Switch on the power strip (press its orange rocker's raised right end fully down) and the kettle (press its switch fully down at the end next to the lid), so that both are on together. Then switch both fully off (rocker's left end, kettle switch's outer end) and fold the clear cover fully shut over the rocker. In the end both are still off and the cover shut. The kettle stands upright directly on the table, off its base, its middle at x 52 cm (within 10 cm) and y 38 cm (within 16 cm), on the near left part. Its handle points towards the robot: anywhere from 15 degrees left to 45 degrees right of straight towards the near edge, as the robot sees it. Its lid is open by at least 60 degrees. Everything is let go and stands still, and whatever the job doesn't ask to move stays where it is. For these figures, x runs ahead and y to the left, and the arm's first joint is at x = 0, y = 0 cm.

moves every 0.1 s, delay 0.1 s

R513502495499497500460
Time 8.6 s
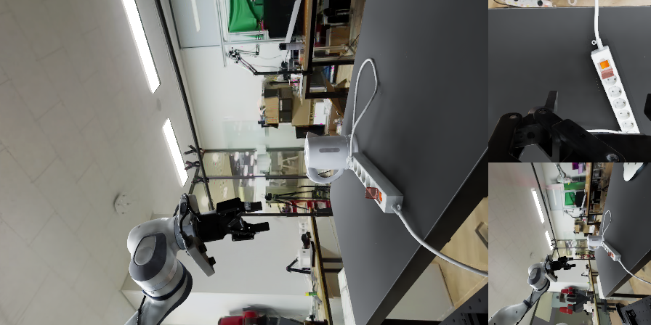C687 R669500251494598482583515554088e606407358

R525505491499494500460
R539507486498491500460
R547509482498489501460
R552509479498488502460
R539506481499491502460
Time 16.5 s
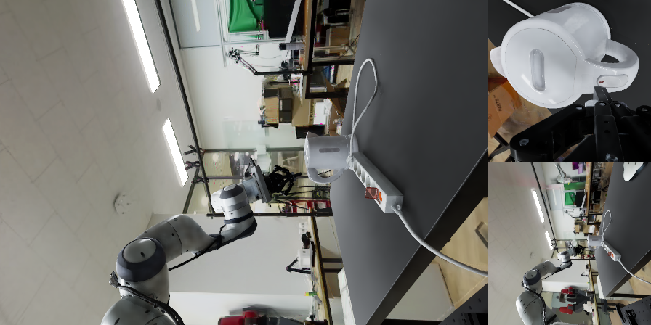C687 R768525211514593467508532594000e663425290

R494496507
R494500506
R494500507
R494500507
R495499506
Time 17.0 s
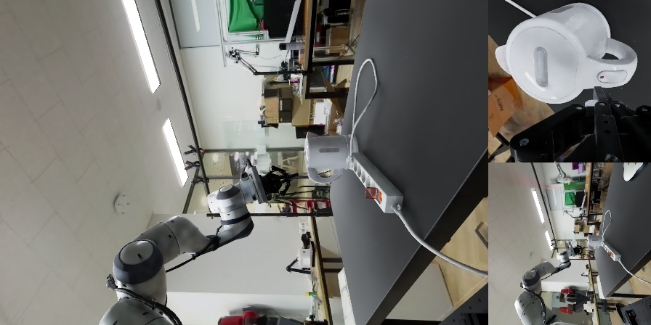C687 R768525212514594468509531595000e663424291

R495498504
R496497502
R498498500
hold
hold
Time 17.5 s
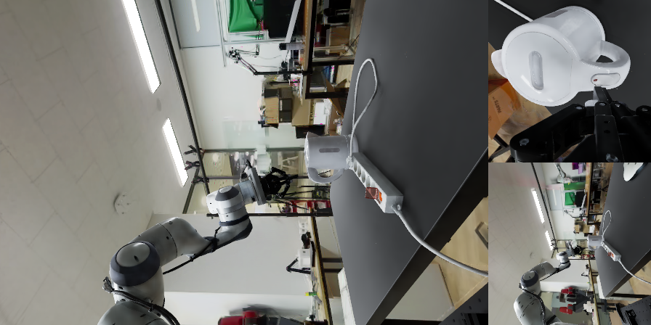C687 R766524213514594469510530595000e662423291

R501501499
R502501499
R502501499
R502501500
R502501500
R503501500
R503501500
R503501500
R502500500
R502500499
R502501499
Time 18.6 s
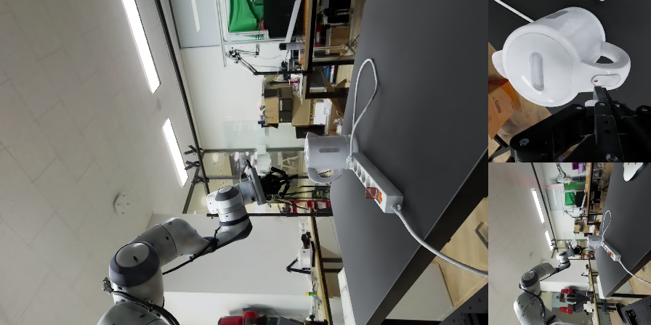C687 R766524213514594469509530595000e661423292

hold
R488500503502502500500
R475499506505504500500
R461497510507506500500
R450493512508507500500
R443489515508507501500
R442490519508507501500
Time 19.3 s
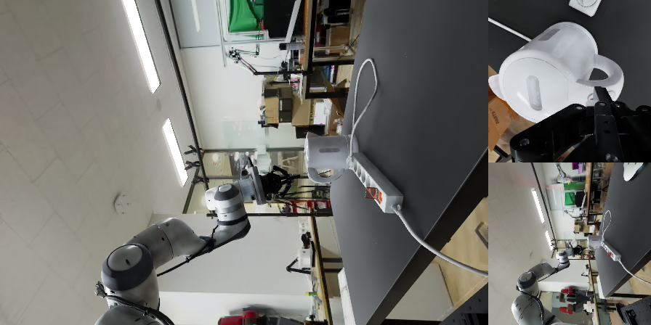C687 R757525215512596476517522596000e657419293

R441492522509506501500
R442494523509506501500
R443499522509506501500
R443503522509507502500
R444507522509507502500
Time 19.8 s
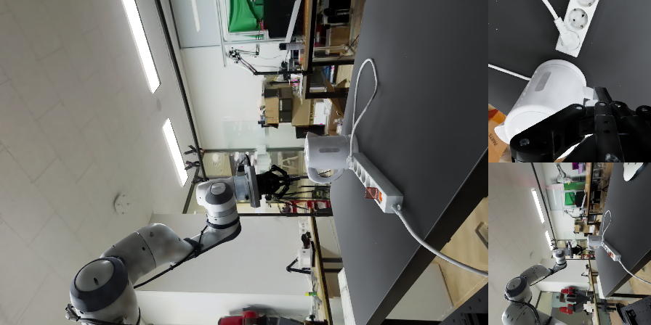C687 R740524219512598485525512596000e649412298

R447512521508506502500
R449515521508506502500
R451517520508505501500
R453519519508505501500
R454520518507505501500
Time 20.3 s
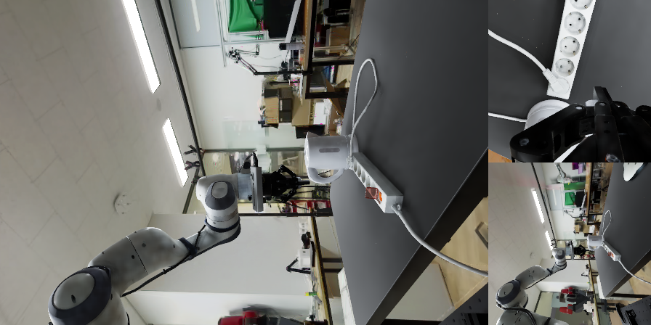C687 R721532226510599497534500594000e642409302

R455521517506505501500
R456521517506506500500
R456521517506506500500
R455521516506505500500
R455521515506505501500
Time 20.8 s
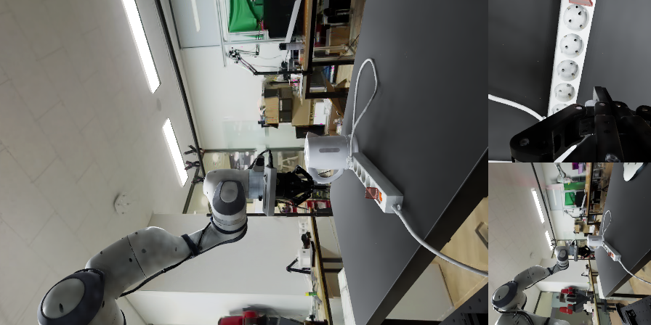C687 R708541230510599505541492591000e640408302

R455520515507505501500
R458519514506505501500
R469512511504504500500
R474510510503503500500
R478509510503502500500
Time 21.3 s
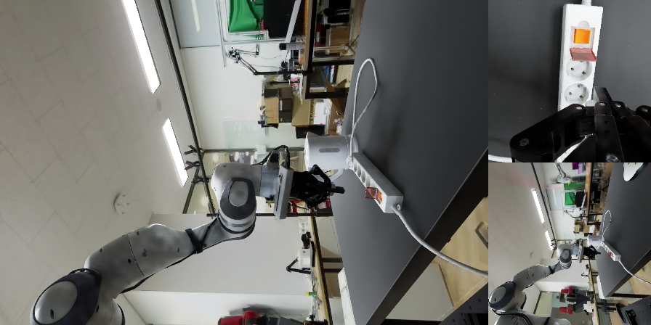C687 R693550234510599512547484587000e637408301

R480508510503502500500
R482507508503502500500
R484506507
R487505506502501500500
R489505506
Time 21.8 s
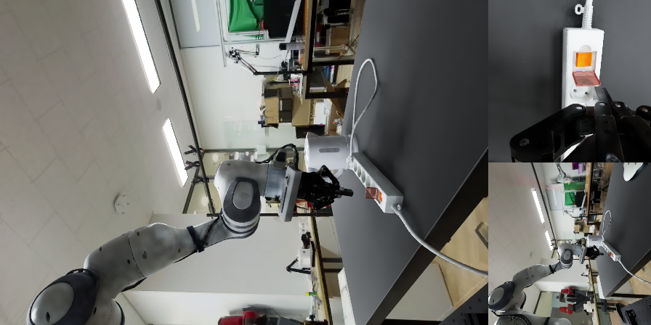C687 R687553237511598516550481584000e636408300

R490505505502501500500
R490505505
R490505505
R493504504
R495503503
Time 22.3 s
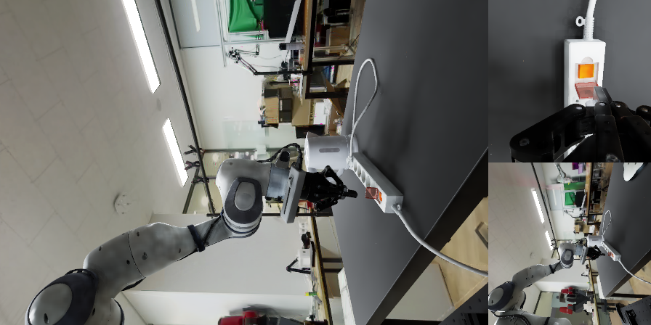C687 R684555238511598517551480583000e636408300

R498502503
R498501503
R499501503
R499501503
R499501502
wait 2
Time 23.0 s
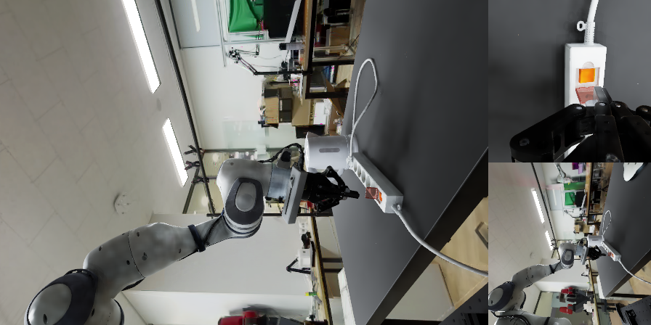C687 R683556238511598517551480583000e635408300

hold
hold
hold
hold
hold
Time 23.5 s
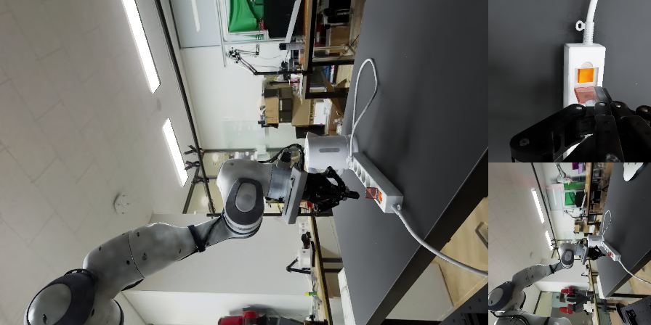C687 R683556238511598517551479584000e635408299

hold
R499509500
R498517500
R498520500
R498522500
R499521499
R499518498
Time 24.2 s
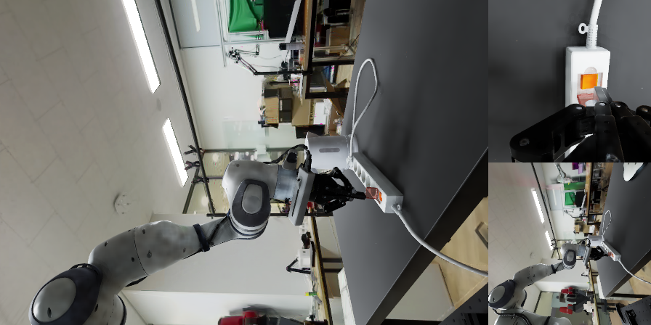C687 R683561239511598517551480583000e636409297

R499516498
R500511498
R500510497
R501510497
R501511496
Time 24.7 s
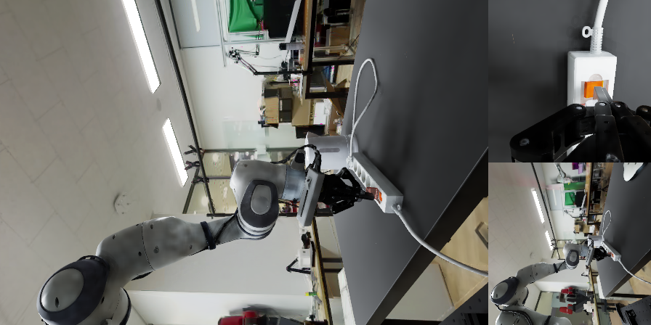C687 R682565239511598517551480583000e637411293

R501510496
R501508496
R501506496
R502504496
R502503495
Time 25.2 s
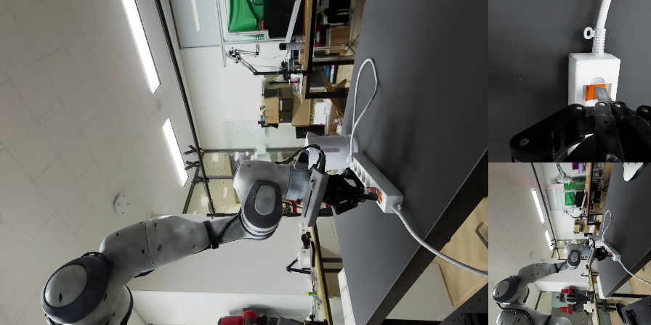C687 R682567240511598517551479583000e637412292

R502502495
R501502496
R500502498
hold
hold
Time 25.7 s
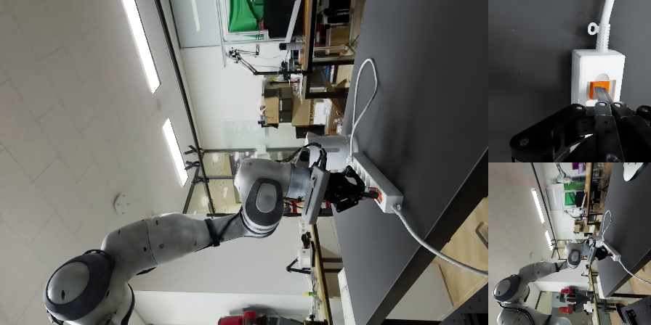C687 R683567238512598517551479583000e637413291

hold
hold
hold
hold
hold
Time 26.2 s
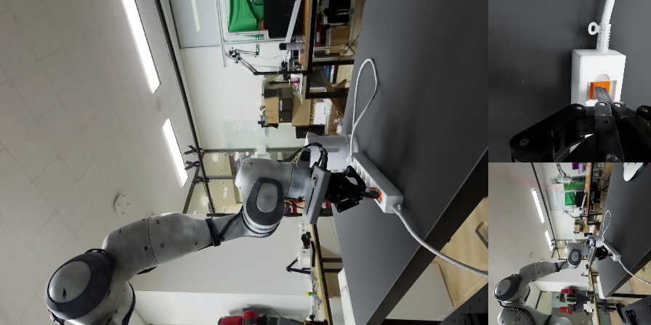C687 R683568238511598517551479583000e638413290

R498498500
R498498500
R499498500
hold
hold
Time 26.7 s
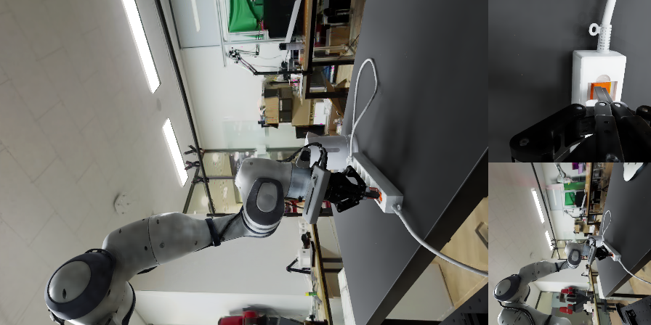C687 R683568238511598518551479584000e638413290

hold
R500502500
R501505500
R501505500
R501508500
R501511500
R501512500
R501514500
R501515499
R502513498
R502513498
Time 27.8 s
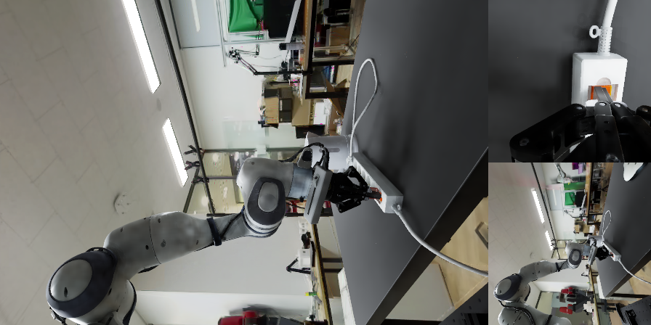C687 R682569239511598518550479584000e638414290

R503512498
R503511498
R503510498
R503510498
R503510498
R503510498
R500503500
R498495501
R496491503497500501500
R495486504494500503500
R496486505488500506500
R496487507483501509500
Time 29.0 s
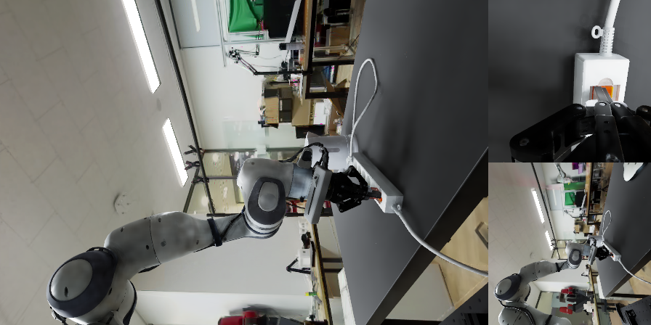C687 R682568238509598516550482584000e639413290

R497490510480501510500
R499491513479501510500
R499492512479500509500
R500492510480500508500
R502495508487501504500
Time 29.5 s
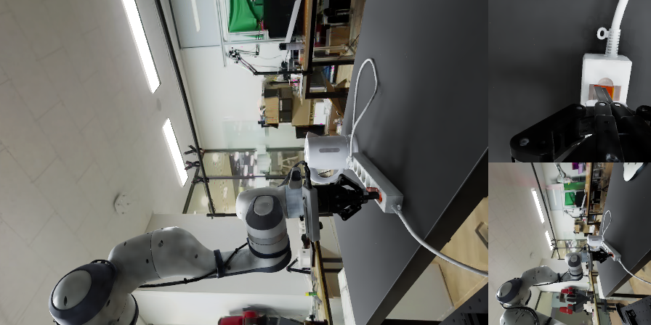C687 R682567238490599488550515585000e645411298

R504497506493501500500
R505500503
R502501500
hold
R501501501
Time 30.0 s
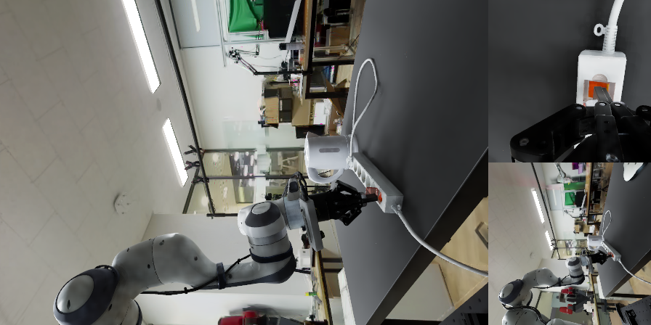C687 R683567239488598482550521584000e648411301

R501502502
R501502502
R500502503
R499502503
R499502503
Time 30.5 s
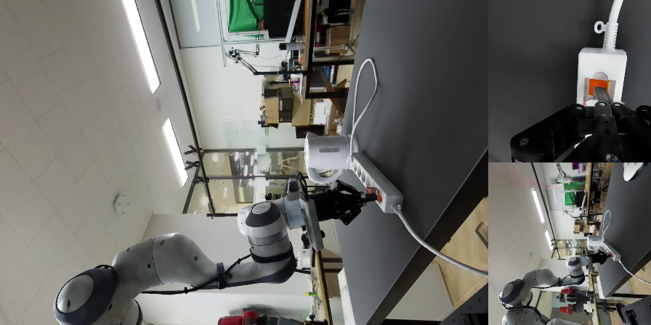C687 R684567239489598482550521584000e648411301

R499501502
hold
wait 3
R501502499
R501505498
R501508498
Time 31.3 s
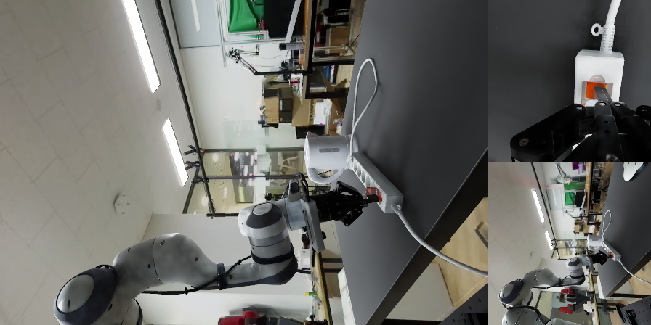C687 R683567240490598482551521584000e648411301

R501511498
R501510498
R502511498
R502512498
R502513498
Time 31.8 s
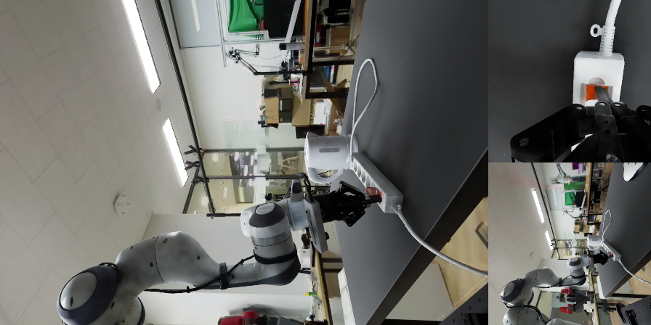C687 R683569240490598482551520584000e649412300

R502513498
R501513498
R501513498
R501513498
R501513498
R501513498
R501513498
R501513498
R497501501
R493490503
R491483504507500498500
R490476504513500495500
R493467502517499493500
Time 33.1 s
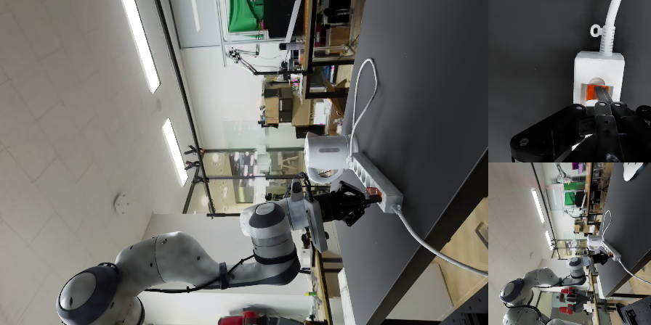C687 R683568240492599486552516584000e647411300

R496460500516499492500
R510461494511499494500
R524467490507499496500
R537480488504499498500
R541493489504499499500
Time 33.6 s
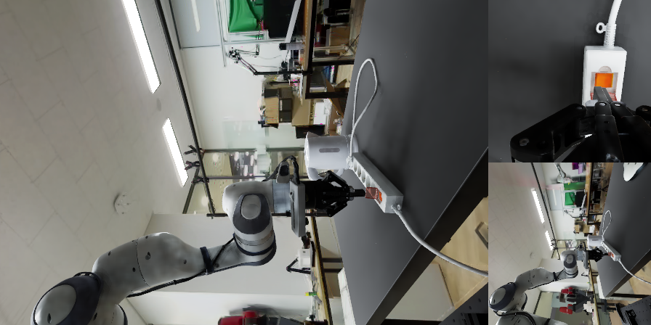C687 R683558236499600497552503585000e639408302

R535500492504499499500
R529511494504500499500
R525516496504501499500
R522517497504501499500
R521514497503501499500
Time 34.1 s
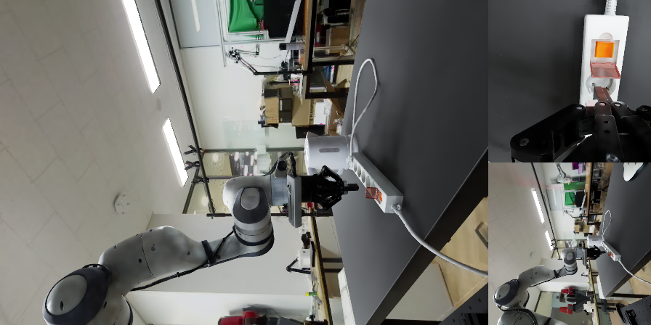C687 R691559232499600498551502586000e642410299

R517512499503501499500
R514510501
R511509502
R509509503
R508509503
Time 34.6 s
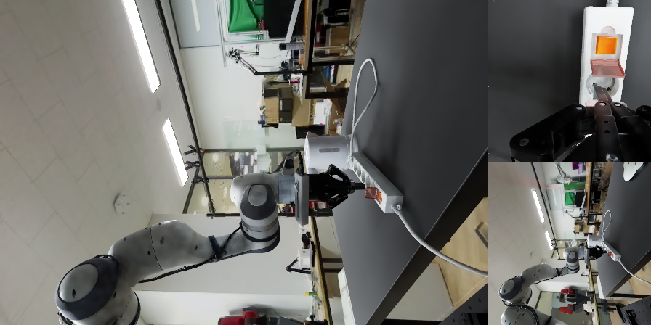C687 R692563232499600499551501586000e645413295

R508507503
R508505502
R508502502
R508501501
R508500501
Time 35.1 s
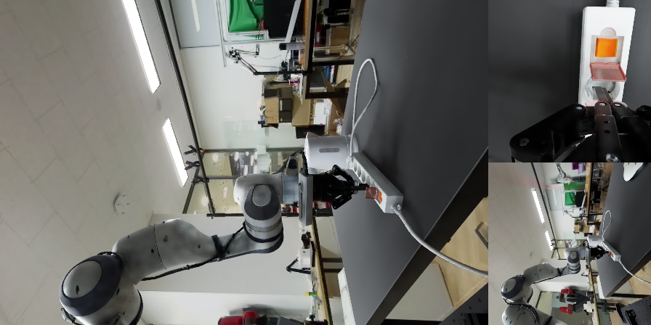C687 R692565232499600499551501586000e646413294

R508500501
R508500501
R508500502
R506501502
R503501502
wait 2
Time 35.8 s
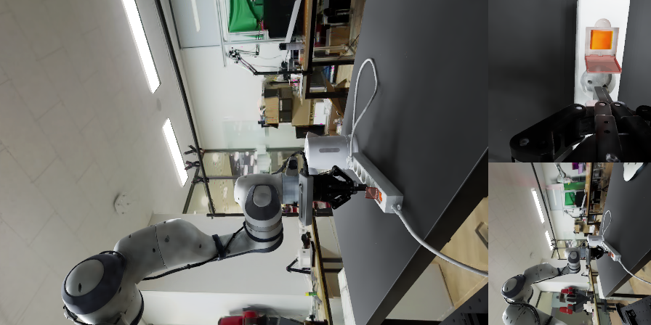C687 R694565232500600500552500585000e646414294

hold
hold
hold
hold
hold
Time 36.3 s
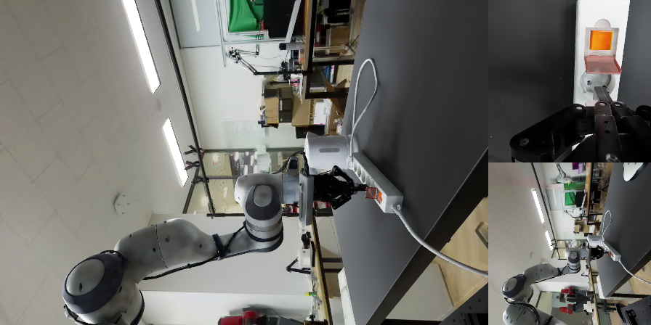C687 R694565232500600501552500586000e646414293

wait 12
R493499505
R485499509
R477499513
R473499517
R478498515
R482499514
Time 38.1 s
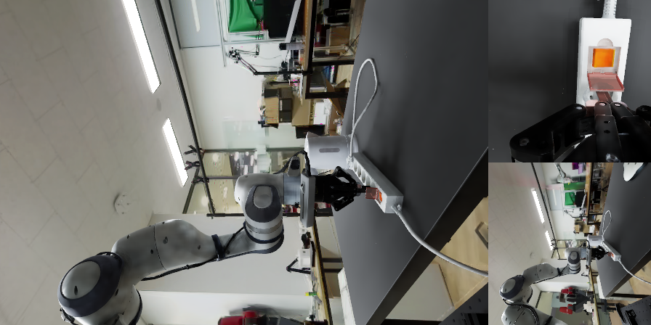C687 R689566234499600502552499586000e645413294

R485501513
R487503511
R489505509
R491506507
R493507505
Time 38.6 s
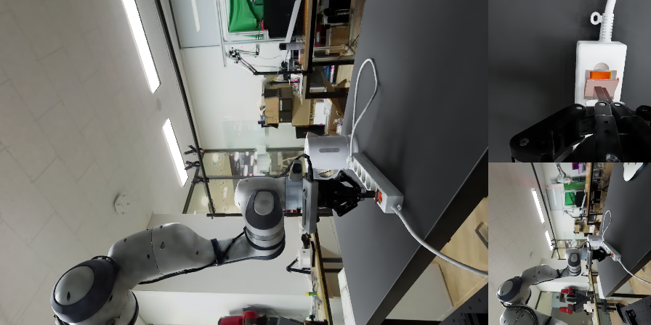C687 R685567238499600502552499586000e643412295

R495508504
R496510502
R497510502
R497510501
R498509501
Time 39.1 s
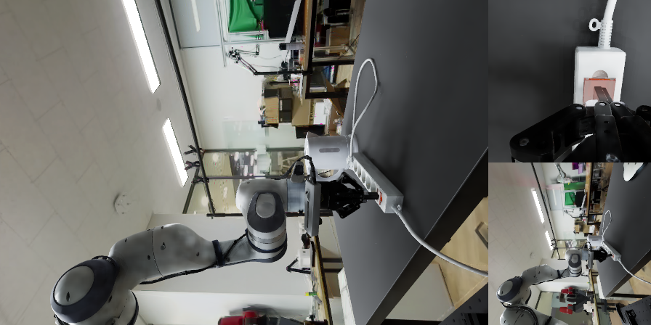C687 R684568239499600502552499585000e643412295

R498509500
R498508500
R498508500
R498507501
R497507502
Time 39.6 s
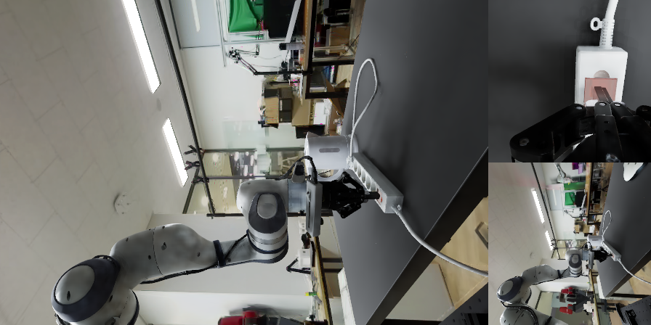C687 R684568238500600501552499585000e643412295

R497507502
R497507503
R497507503
R498497502
R499487501
R506469499499498501500
R514452497497497501500
R531438494494494501500
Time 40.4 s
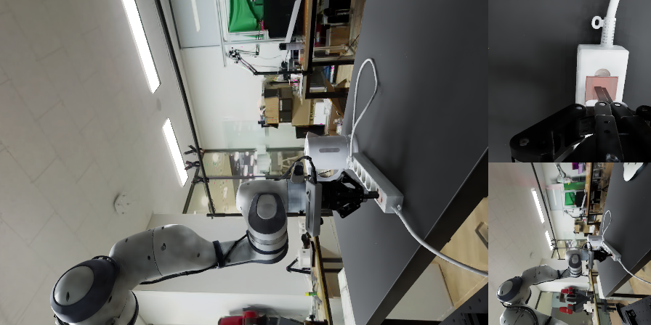C687 R685566237501600499551500586000e642411297

R545431493491492501500
R554431492489490501500
R557434492488491501500
R556438490488491502500
R555440488487492502500
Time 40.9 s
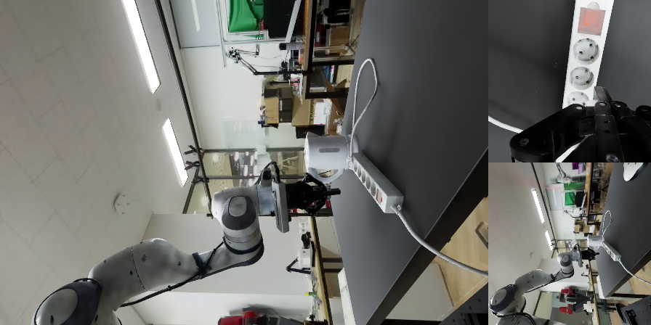C687 R701546234503599489542509591000e640406307

R556443486487492503500
R559446484487492503500
R556455485488492502500
R552465485488493502500
R549475485489494502500
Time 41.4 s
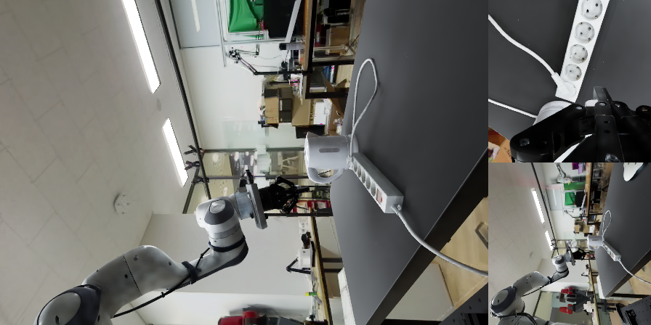C687 R723528229506597474529523593000e641406311

R536486487492497503500
R539491486492497502500
R543493484491497502500
R549493483490496502500
R541494486492497502500
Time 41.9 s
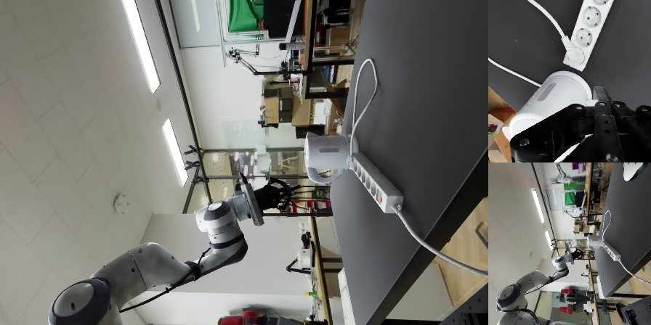C687 R736523226508594466522532592000e646408308

R543496485492497501500
R544496483491497501500
R547496482490497501500
R541496484491498501500
R538496485491498501500
